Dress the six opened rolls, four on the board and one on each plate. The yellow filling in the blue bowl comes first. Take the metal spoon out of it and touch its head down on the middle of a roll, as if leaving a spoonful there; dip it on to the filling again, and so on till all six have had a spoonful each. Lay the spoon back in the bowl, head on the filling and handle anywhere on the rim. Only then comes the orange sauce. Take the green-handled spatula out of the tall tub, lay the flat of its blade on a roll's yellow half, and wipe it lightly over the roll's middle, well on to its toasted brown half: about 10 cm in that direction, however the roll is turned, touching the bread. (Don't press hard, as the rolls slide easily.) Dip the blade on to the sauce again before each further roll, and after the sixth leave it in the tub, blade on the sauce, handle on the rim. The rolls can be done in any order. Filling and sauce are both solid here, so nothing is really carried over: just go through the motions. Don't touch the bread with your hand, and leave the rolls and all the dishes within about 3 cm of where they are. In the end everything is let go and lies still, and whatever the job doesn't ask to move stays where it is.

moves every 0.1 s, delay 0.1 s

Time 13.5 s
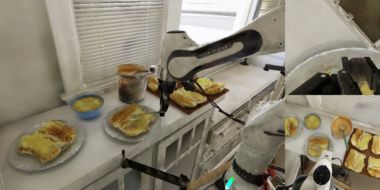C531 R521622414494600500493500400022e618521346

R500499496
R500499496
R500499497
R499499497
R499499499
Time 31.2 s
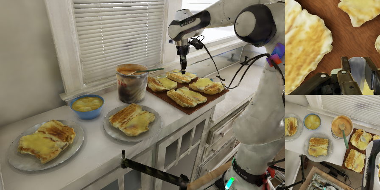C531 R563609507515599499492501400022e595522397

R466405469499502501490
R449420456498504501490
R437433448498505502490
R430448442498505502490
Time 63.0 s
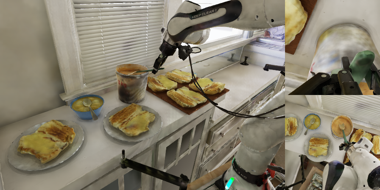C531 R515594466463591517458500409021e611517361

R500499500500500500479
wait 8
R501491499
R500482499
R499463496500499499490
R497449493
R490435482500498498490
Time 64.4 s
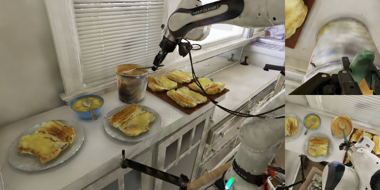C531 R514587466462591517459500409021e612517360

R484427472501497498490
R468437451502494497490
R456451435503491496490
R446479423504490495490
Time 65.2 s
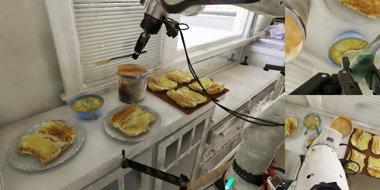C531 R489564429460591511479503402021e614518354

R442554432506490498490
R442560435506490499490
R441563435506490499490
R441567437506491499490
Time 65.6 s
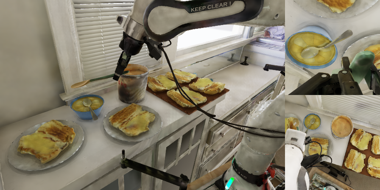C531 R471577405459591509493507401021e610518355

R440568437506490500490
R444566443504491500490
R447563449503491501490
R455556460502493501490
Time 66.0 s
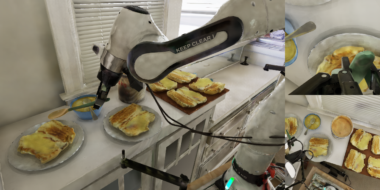C531 R456595385459591510504513401021e599517360

R459550467501494501490
R468541478500496501490
R475534487
R484526496
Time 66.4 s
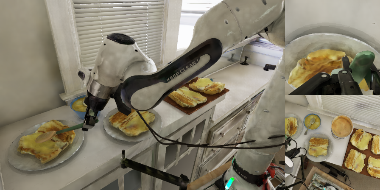C531 R447610376459591509511515402021e588518368

R491521501
R496515505
R500512510
R506513517
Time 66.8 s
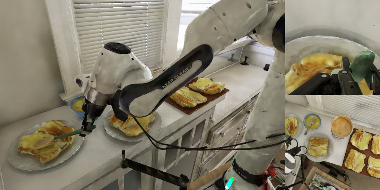C531 R445615375459591508511514402021e584519371

R511515524
R516515530
R521514533
R524510536
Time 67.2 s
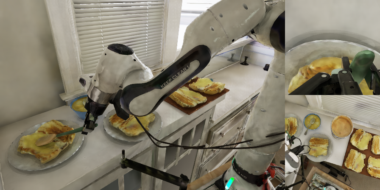C531 R446617381458590507511513402021e584519372

R527506537
R528503537
R528500536
R525499532
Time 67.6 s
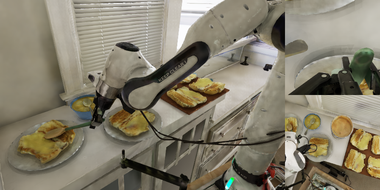C531 R451618391458591507511512401021e586519371

R524500528
R520502521
R517504515
R514506510
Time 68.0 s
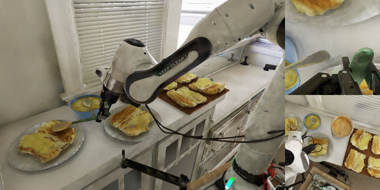C531 R455617398458590507511513401021e589518370

R512507507
R511508506
R510508506
R510507506
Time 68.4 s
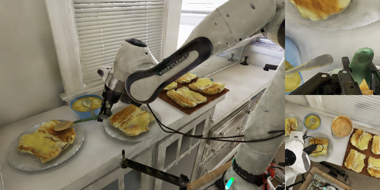C531 R456617399458590507511513401021e590518369

R509506505
R510497506
R511488506
R518470510
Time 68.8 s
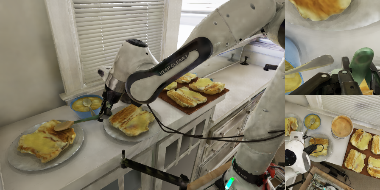C531 R456617399457590507511513402021e591518369

R525456512
R536440520
R545430526
R554427536501498498490
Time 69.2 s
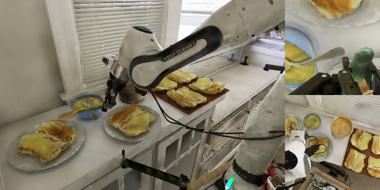C531 R462605405457590508510514401021e598517363

R560427543500498498490
R562433551499497497490
R562438556499497497490
R559446563498497496490
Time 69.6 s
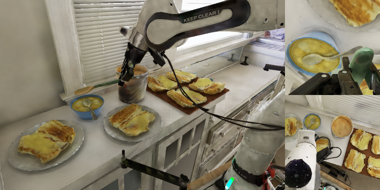C531 R479583419459591508512514402021e610518356

R557451568498496495490
R554458576498496493490
R551463582498495492490
R547474590498495489490
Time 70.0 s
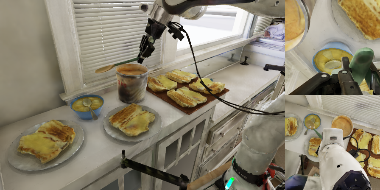C531 R497566438460592504516512402021e614518358

R543483597498494487490
R535503603497493485490
R529519607497492484490
R518542596497492484490
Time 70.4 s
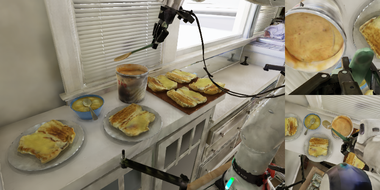C531 R513560463468595500522508403021e607517369

R510557584498493484490
R503564561498494486490
R500563542499496488490
R500550527500497491490
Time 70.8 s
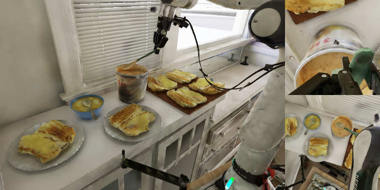C531 R517576484480598495530501405021e595519386

R500539520502498494490
R501526515503499496490
R502519511503500497490
R503514508503500498490
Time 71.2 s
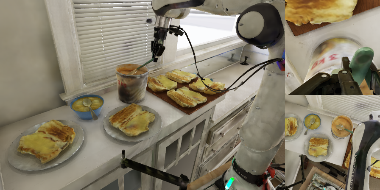C531 R516587488484598493532498405021e591521391

R503513508503501498490
R504513507503501498490
R504513507502501497490
R504512507502501497490
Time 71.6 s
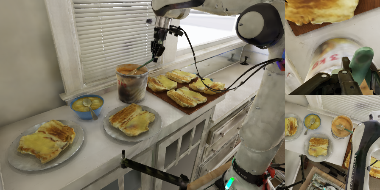C531 R516587488484598493533499406021e591521392

R504512507502501497490
R503511507502501498490
R502509505
R501505504
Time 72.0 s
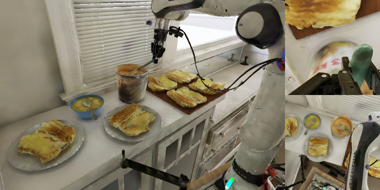C531 R516589489486599494533499406021e591521392

R500502502
hold
R499498500
R499497499
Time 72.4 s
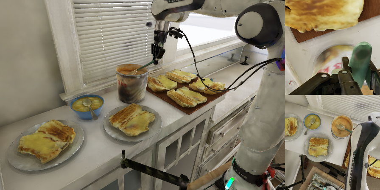C531 R517591490486599495533500405021e590521392

R499497499
R500497499
R500497499
R500497499
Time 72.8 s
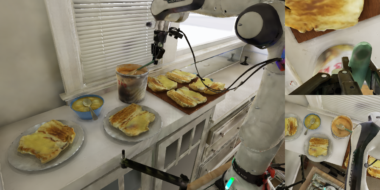C531 R517591490486599495532500405021e590521392

R500497499
R500497499
R500488499
R500479499
R502461494
R504447488500499500490
R511440471500496500490
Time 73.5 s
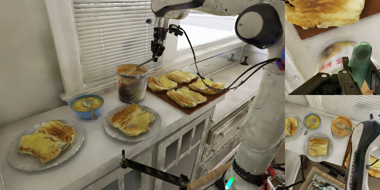C531 R516585491485599496532501405021e591521391

R517440456501494501490
R525463439502492502490
R530486427503490502490
R534516420503488503490
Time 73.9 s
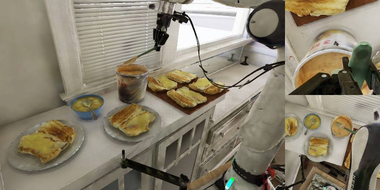C531 R518569481483599498535504407021e596519384

R535536417503488503490
R532551421504488504490
R530558423504489505490
R528564427504489506490
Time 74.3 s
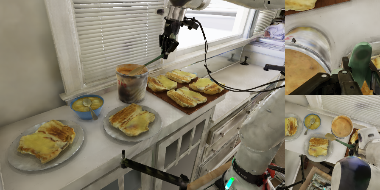C531 R526575461482598498544506411021e609517366

R526566430504489506490
R522568434503490507490
R517570438503490508490
R511566448502492508490
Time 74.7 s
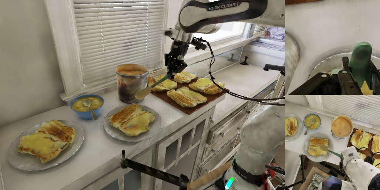C531 R532594443481598500552510415021e621520351

R506561458501493507490
R501549472501495506490
R497540482500496505490
R495529491499497505490
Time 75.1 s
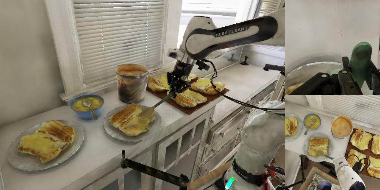C531 R535611433478598502556514418021e628524345

R494523496499497504490
R490517501498497504490
R487515504498498504490
R482515509498498503490
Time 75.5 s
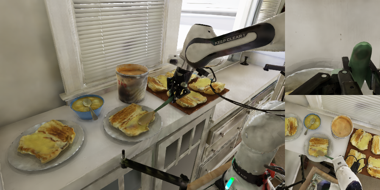C531 R534616433477597503556516419021e628523346

R478515512497498502490
R472511516497498502490
R467507520497498502490
R464503523497498502490
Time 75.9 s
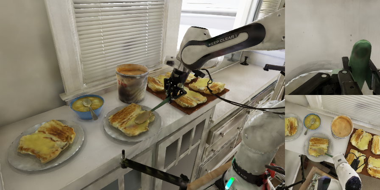C531 R530619437476597503556517419021e624521350

R462501525497498502490
R462499525496499502490
R461499525497499502490
R464501523497499502490
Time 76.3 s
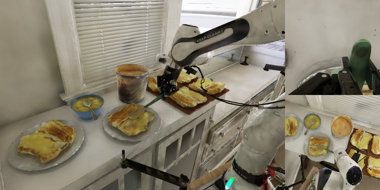C531 R523618443476597503557517419021e616518358

R467503521497499502490
R474505516497499502490
R480506512497500502490
R486508509497500502490
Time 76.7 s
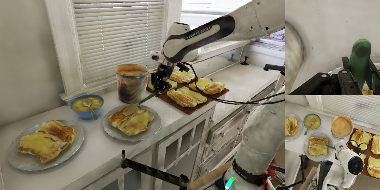C531 R516618449476597502557516419021e610517365

R489510507498500502490
R491510505498499502490
R492509505498499502490
R493508503498499502490
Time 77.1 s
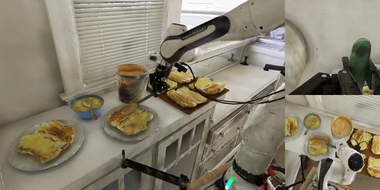C531 R515619450476597502557515419021e608517367

R493506503498499502490
R495496503
R497487503498501502490
R505469505498504501490
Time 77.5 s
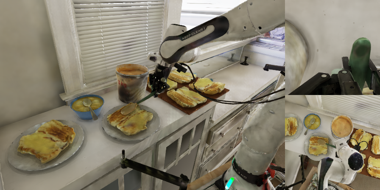C531 R514619451476597502557516419021e608517367

R514454506498508499490
R524437507498513497490
R532425509498517495490
R534419509498521494490
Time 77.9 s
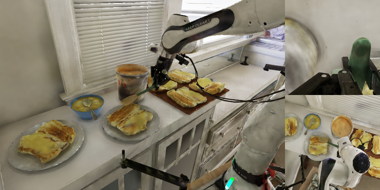C531 R517607454477597504550515415021e610517365

R533417510498523493490
R527418511497526491490
R521419513496529490490
R510424517494533489490
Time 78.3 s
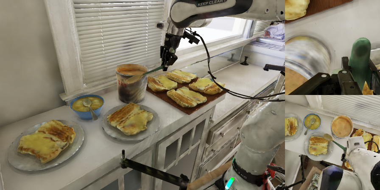C531 R526583457484598508529512405021e613517360

R501428522493536488490
R485455527492538488490
R473480532490539488490
R467522530491532490490
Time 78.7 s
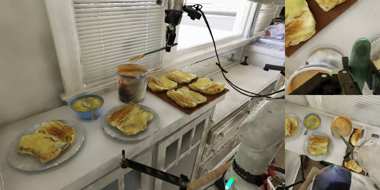C531 R527562461496600508494508400021e607517365

R468552527491525492490
R477565519493516494490
R485565513496510496490
R493552507498505498490
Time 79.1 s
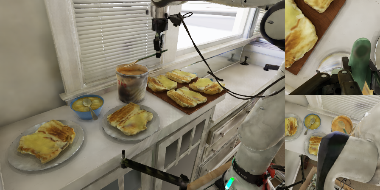C531 R518576468504600500469501405021e596517378

R499541502500503499490
R502527499
R503519498
R504511497
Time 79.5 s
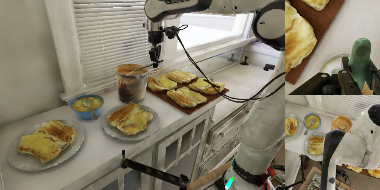C531 R516588469505600498466500406021e594518381

R504508497
R504506497
R504506497
R504505497
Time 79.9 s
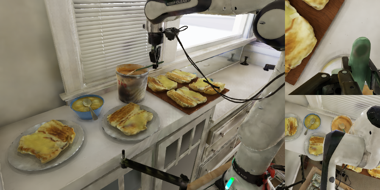C531 R516589469505600499466500406021e594518381

R504505497
R504504498
R503503498
R503501499
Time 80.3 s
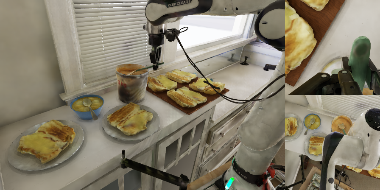C531 R517590469505600499466501406021e595518380

R502499500
R502498500
R502498500
R501498500
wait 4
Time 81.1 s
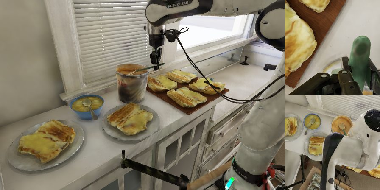C531 R517590469505600499466501406021e595518380

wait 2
R500489499
R500481500
R505462503499502500490
R510448506499503501490
R528442515499509502490
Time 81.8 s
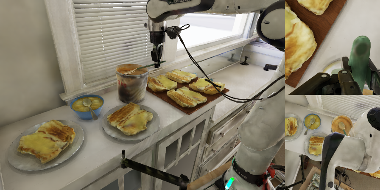C531 R519585468506600499465501406021e596518379

R543443522498515503490
R559462530497521504490
R567480534496524505490
R568503536496526506490
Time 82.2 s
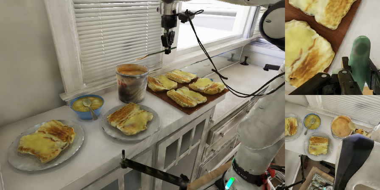C531 R534570474505600499452501412021e598517378

R565518535496526507490
R561532534496526508490
R558540534497526509490
R554547536499526509490
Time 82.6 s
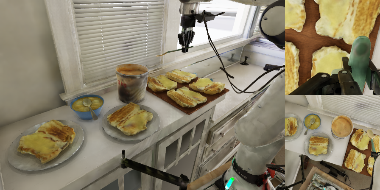C531 R558573485501600494431497428021e602517379

R552551538500526509490
R548556540500526508490
R546561542500526508490
R540564542501524508490
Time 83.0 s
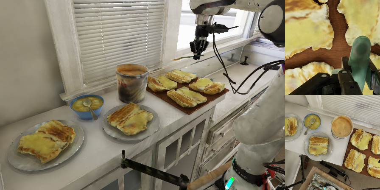C531 R577587495495600494415492448021e604517381

R536565541501523507490
R525561535501519506490
R517557529501516505490
R505547520501511505490
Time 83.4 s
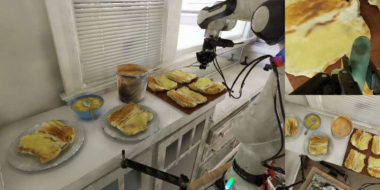C531 R591605504490599496406489467021e604519388

R498539513502508504490
R494530507502505503490
R492524503502504503490
R488518499502503503490
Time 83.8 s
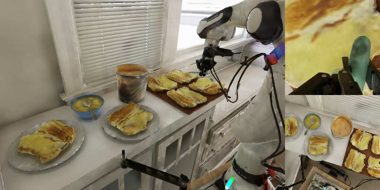C531 R593616507488599496405488472021e604520392

R485515496502503503490
R480513490502502503490
R475512484502502503490
R470509479501502503490
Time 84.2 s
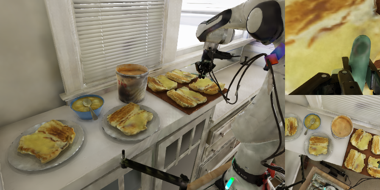C531 R591619505488599497404487474021e604519391

R467506474501501503490
R466502471
R466499471
R468497472502502502490
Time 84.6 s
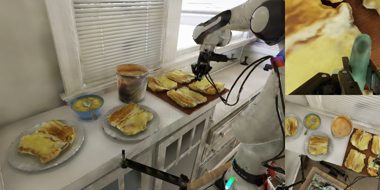C531 R583620499487599496404486474021e604518387

R470497472502502502490
R473499475
R477501477
R483503484
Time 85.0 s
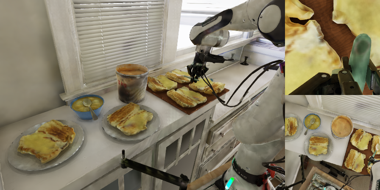C531 R575619491486599496404486474021e605517381

R487504489
R492506493
R493508495
R494509497
